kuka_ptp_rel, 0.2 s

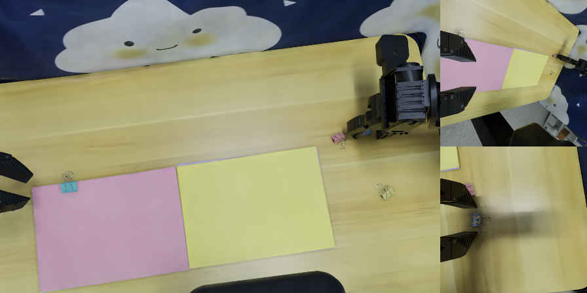R joints -50 -70 65 -104 -146 45 -68, 368 -314 23, 0 1 -100, -14 -99 -1, 43. L joints 23 105 2 -95 62 5 -85, 311 339 195, -30 -71 -64, -90 -2 44, 45. Camera 156 25 1018, 22 -3 -98, -13 -99 0

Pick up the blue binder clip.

R: PTP_REL {A1 0.35, A2 0.22, A3 0.12, A4 0.28, A5 0.70, A6 -0.08, A7 0.55}
R: GRIP(40.0)
L: GRIP(46.4)
